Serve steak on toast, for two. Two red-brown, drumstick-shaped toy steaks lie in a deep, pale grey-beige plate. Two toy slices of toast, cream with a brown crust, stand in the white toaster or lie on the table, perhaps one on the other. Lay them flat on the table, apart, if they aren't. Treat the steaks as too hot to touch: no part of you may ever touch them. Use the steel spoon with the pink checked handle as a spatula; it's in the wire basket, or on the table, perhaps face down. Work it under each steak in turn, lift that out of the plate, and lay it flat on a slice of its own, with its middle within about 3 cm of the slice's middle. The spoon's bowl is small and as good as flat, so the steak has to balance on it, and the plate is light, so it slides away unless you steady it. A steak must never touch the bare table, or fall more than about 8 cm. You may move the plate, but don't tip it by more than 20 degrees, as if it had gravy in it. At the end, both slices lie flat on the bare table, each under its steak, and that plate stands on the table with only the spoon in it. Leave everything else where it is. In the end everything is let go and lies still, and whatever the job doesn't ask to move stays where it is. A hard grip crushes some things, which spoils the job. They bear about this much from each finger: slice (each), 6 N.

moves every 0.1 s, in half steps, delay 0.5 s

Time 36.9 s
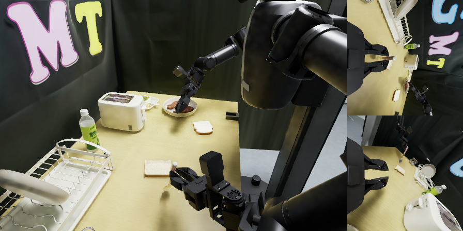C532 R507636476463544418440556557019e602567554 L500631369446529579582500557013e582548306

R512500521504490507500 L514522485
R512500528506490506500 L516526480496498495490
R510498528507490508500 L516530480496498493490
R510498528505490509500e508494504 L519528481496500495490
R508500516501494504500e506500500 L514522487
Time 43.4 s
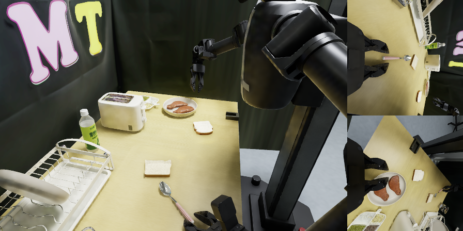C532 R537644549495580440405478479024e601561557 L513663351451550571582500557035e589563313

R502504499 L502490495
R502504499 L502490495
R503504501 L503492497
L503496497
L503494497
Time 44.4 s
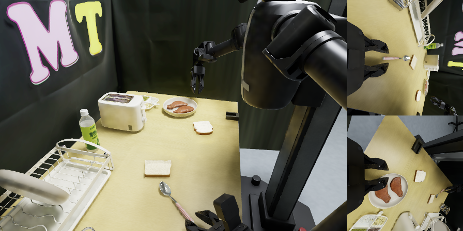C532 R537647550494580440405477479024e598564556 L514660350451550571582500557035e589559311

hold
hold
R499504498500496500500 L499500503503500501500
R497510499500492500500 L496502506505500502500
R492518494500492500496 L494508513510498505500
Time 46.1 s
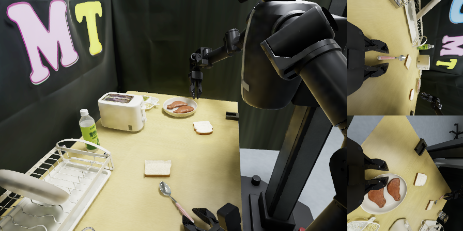C532 R536655546500580439408477469021e584571549 L511661354446534577582500557035e589576322

R500508494 L497506510503500503500
R499508492 L497506510
R498506494 L497510510
R500506494 L497508510
R500508494 L498508511
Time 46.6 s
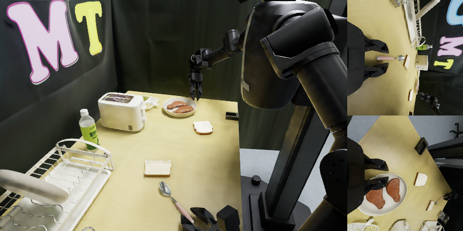C532 R536657544501580439408477469021e584571548 L510662356445530578582500558035e588581326

R500508494 L498508511
R501506496 L499508511
R499504496 L501508510
R499506496 L499508511
R499504496 L501506508
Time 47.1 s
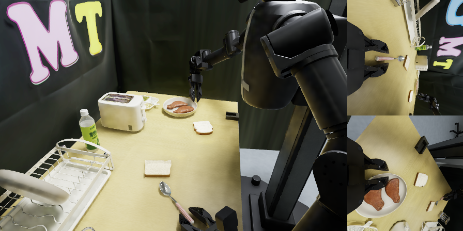C532 R536659543501580439408477469021e583572548 L508664357444529578582501558035e587583328

R497500499501500502489 L502504506502502499476
R497500499501500502489 L504502505502502499476
R502500499500500500492 L499500504502500499482
L501500504502500499493
Re494494502 L501502504
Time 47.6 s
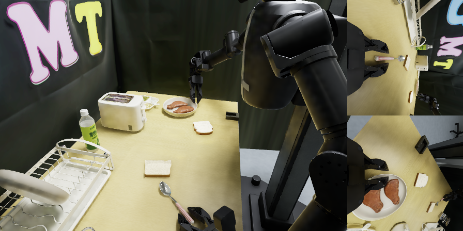C532 R536660542501580439408477469019e583572547 L508665358445529578582501558032e586584329

Re494494502 L501502504
hold
R497500499500500500490 L501502502500500500487
R497500499500500500490 L503502501500500500487
R500500500500500500495 L503502501500500500488
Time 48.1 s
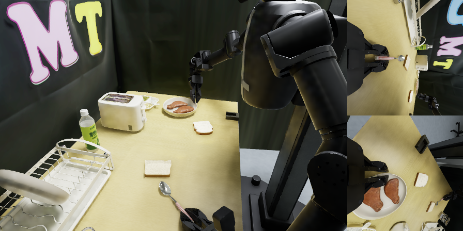C532 R536660542500579439408476470010e584572548 L508665358445528578582500557014e585585330

L503502501500500500488
L502500499500500500488
L502500499
L500500500
hold
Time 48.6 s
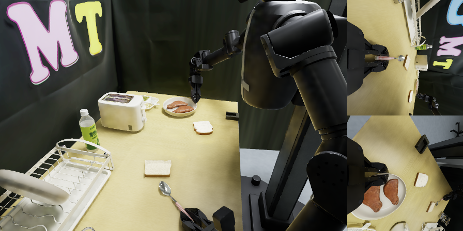C532 R536660542500580440408477469003e584572548 L508665359445528578582500558013e585585330

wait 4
R499500498 L500496500
R497498499 L500490500
R497498491 L499478498
R494498483498502501498 L496468499498500501490
R497498486 L496476499
R497498484498504501498 L496474501496504501490
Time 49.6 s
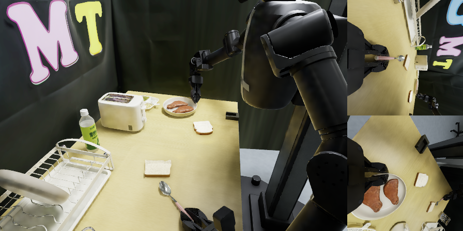C532 R536660542500580440408477469003e585572548 L508665359445528579582500558013e586584329

R493498479 L495472504
R495498474501502502498 L493464504496502499490
R497498480 L497476503
R497496478498502501498 L496474506496504499490
R493498473498506501498 L492472509493504498490
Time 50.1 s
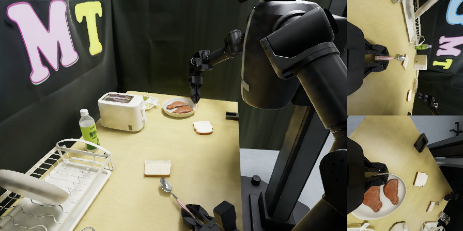C532 R535660540499580439407477471003e589571550 L509661360446530578582499557013e589578324

R492498469498506501498 L492466513494506500490
R493498468500504500498 L494466515494506500490e497456473
R495498479 L496478508
R497496478499502503498 L492478509496502499490
R494498477501504502498 L492478513492504496490
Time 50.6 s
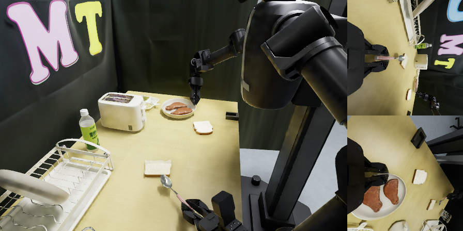C532 R533660534497580439406477475003e596570552 L508655361448535578583500556013e590569317

R494498470500504500498 L490470520491506499490
R493496467498504501498 L490470520491506499490
R494496470498504501498 L496474518493506498490
R494498470498504501498 L492476520493506498490
R492498471500506500498 L492478520492506496490
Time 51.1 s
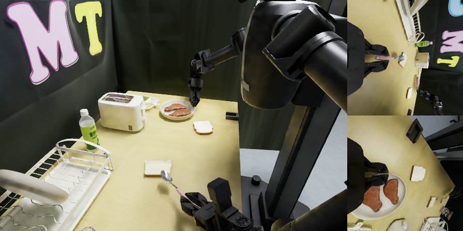C532 R532660528494580440405477478003e601569553 L508650365452541577585501553013e588558310

R493498468 L489474525492506496490
R495496468499504503498 L489474525490506497490
R493498467 L489472525491506499490
R497498478500502500498e511508494 L491478518496504499490
R494496477500504500498 L489480518496504499490
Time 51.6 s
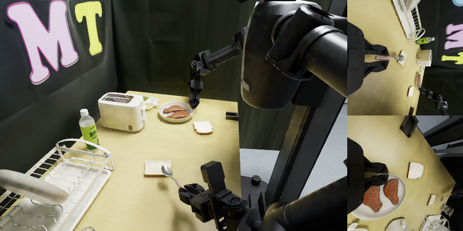C532 R530660521492580440404477483003e605568553 L507646369456548576587502549013e583548306

R492496471498506501498 L491480522493506498490
R493498468 L486472528493506498490
R493498468498504501498 L488472527491506499490
R493496467500506500498 L488472527491506499490
R495496474 L490476520
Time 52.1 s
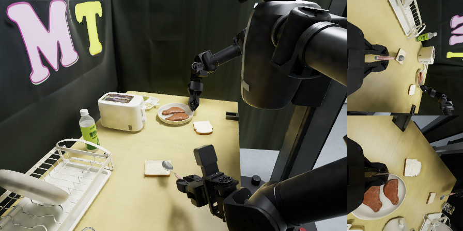C532 R529660515490580441404477486003e608568553 L506642373461556574589502546013e581540304

R498498475499502503498 L488478521496502499490
R495498474499504503498 L490482520492504496490
R495498468498504501498 L487474530493506498490
R493496467500504500498 L487474530493506498490
R493496467500504500498 L488474532493506498490
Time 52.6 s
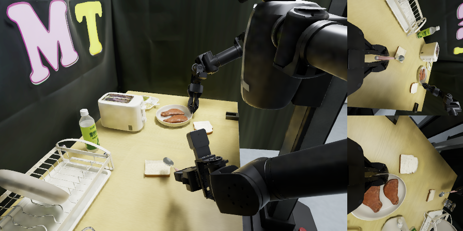C532 R528660508488580441403477490003e610569552 L505637379467562571591503540013e581537304

R497496472 L489478525496504499490
R497498473498504501498 L490478527496506499490
R494498470 L491480529493506498490
R495498466498504501498 L487476536494506500490
R495498466498506501498 L486476534492506501490
